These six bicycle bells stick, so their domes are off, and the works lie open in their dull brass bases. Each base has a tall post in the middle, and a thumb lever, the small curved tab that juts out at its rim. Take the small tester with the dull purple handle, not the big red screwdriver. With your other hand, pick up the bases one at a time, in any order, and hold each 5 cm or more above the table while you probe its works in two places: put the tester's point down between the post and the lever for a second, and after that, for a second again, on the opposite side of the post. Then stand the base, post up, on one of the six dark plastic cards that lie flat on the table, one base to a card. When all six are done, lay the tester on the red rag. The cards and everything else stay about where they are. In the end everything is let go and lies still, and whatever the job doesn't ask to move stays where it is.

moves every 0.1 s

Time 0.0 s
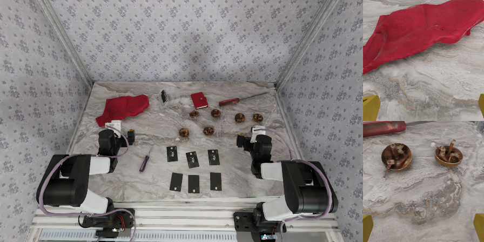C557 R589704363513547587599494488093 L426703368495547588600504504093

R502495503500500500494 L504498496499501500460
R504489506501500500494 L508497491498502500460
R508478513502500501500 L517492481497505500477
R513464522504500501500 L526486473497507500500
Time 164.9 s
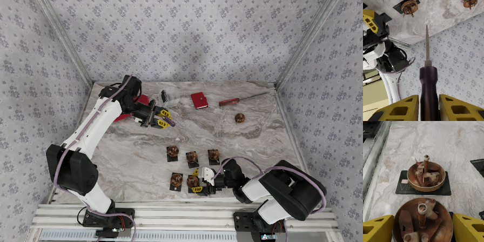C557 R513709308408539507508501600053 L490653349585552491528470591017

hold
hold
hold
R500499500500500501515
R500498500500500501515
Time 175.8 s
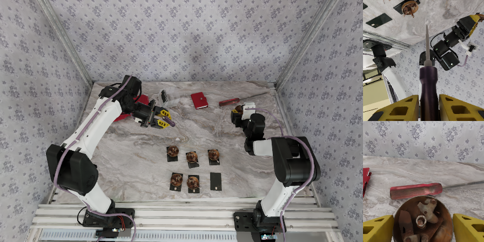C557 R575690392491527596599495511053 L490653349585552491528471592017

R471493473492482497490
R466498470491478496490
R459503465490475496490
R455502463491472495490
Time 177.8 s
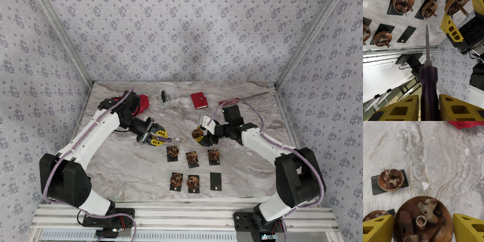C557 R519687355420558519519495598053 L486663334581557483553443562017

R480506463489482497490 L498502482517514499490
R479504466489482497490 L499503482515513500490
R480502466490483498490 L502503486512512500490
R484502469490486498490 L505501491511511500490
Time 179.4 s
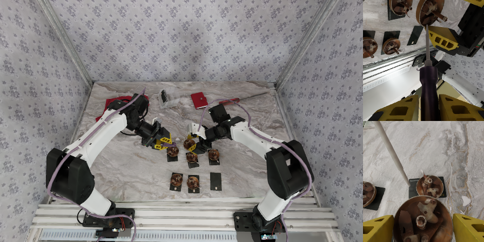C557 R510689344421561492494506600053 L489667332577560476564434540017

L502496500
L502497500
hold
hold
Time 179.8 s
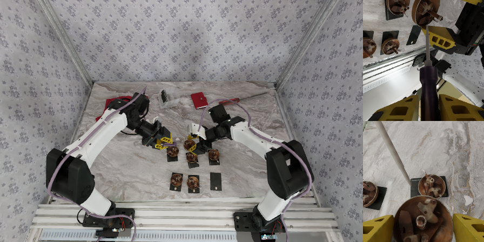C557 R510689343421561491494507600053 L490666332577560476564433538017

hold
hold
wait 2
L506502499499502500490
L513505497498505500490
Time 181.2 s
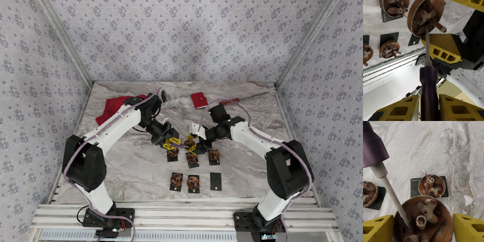C557 R510689343421561491494506600053 L497672333573560467569437536017

L505504503
L505504503
L504505502
L505504503498500500490
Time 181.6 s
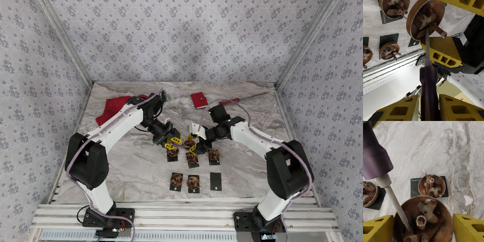C557 R510689343421561491494506600053 L498673334572560465569438536017

L504503504
L503503503
L501502501
L501502500
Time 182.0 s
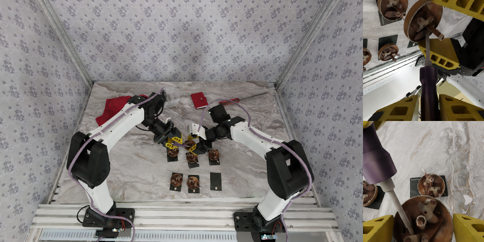C557 R510689343422562491494506600053 L499673335572560465570438536017

L501502500
L501502500
L501502500
L501502500
L501502500
L501502500
L501502500
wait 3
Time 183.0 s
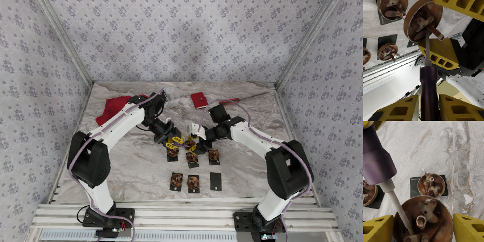C557 R510690343422562491494506600053 L499673335572560465569438537017

hold
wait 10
L496494496503500499490
L492486493505499498490
R499498501 L486478491507498497490
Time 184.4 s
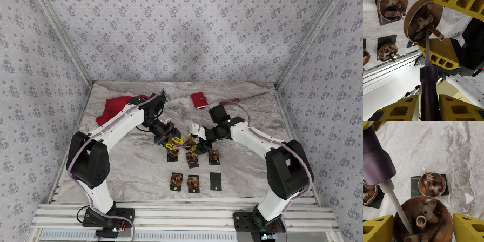C557 R510690343422561491494507600053 L499674334573559465568437537017

R499497501 L480470489509496497490
R500499502 L479471491508496497490
R502502501 L481473496507495498490
R503503501499502497490 L483478499506495498490
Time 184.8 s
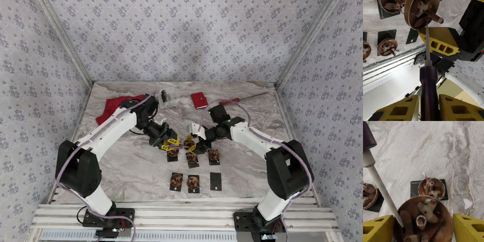C557 R509689343420559491493505600053 L496670331575559469566434536017

R503502500499502497490 L484483498504496499490
R503502501500501497490 L484483497504496499490
R503502500500501497490 L486481498505496499490
R503502500500501497490 L488482497505497499490
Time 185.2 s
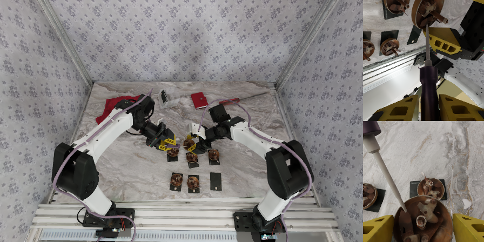C557 R509688344420560491493505600053 L493669331576559472565434538017

R503503500499501497490 L491483497505498499490
R502503499 L492484498504498499490
R502502499 L492485498504498499490
R501502498 L492485498504498499490
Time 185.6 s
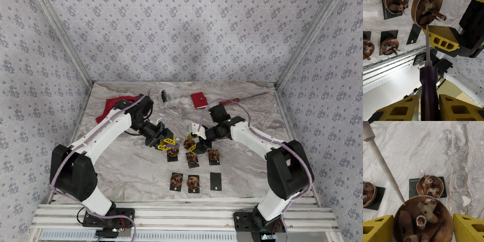C557 R510689344421561492494505600053 L492668331576559474564433537017

R501501499 L493487498503499500490
L496492498
L498497499
L500498502
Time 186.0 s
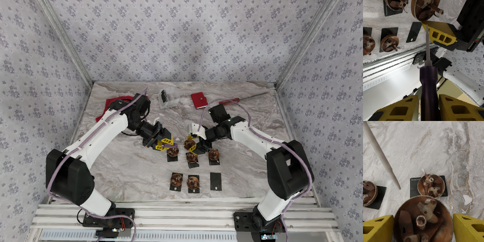C557 R510689343422562492494506600053 L491666330576559475564433538017

L501497503
L501497503
L501498503
L501499502
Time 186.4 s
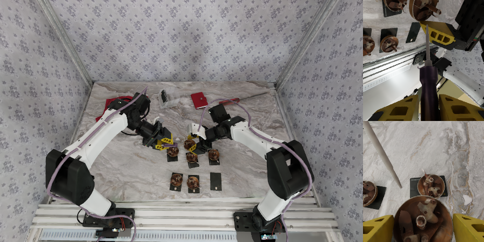C557 R510689343422562492494506600053 L491665330576560475564433536017

hold
hold
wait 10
L498507504498499500490
L496512507496497501490
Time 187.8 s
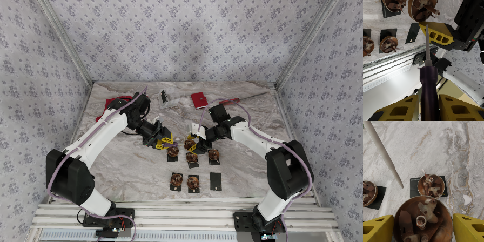C557 R510689343422562492494506600053 L491665331576560475564432536017

L499516510495498502490
L503517511495499502490
L504513508496500501490
L506508508
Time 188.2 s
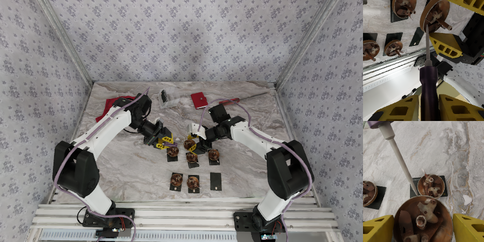C557 R510689343422562492494506600053 L491670333575560472565437542017

L507504507500501500490
L508504508500501500490
L507505507
L506506504499501500490
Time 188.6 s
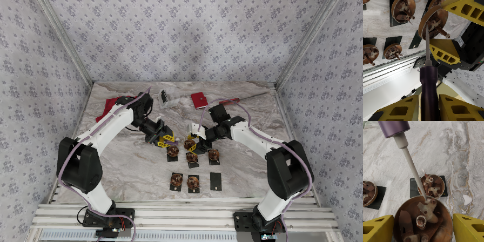C557 R510689343422562492494506600053 L492671336575560472566437542017

L507506504
L507504503
L507505503499501500490
L508504503
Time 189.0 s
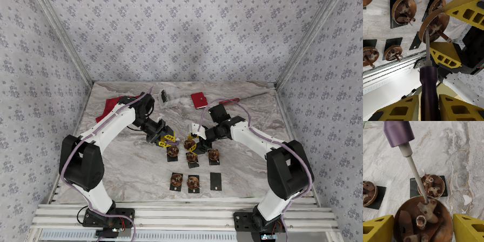C557 R510689343422562492494506600053 L492673337575560471566438542017

L507504503
L505503501
L505502501
L505503501
L505502501
L504502500
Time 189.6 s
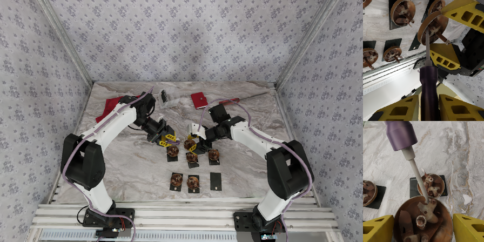C557 R510689343422562492494506600053 L493673337574560471566438542017

L504502500
L503502500
L501502500
hold
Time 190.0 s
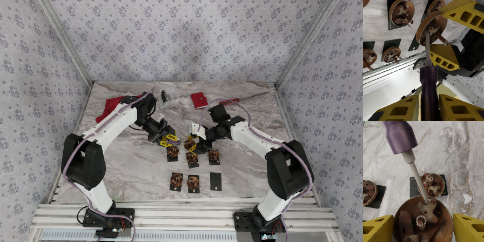C557 R510689343422562492494506600053 L494673337575560471566438542017

hold
hold
hold
hold
hold
L499500499
L499500498
L499500498
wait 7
L496494496502500499490
L494489494504500498490
L489478489507499497490
L485467484510498496490
R500502501 L482464490515498495490
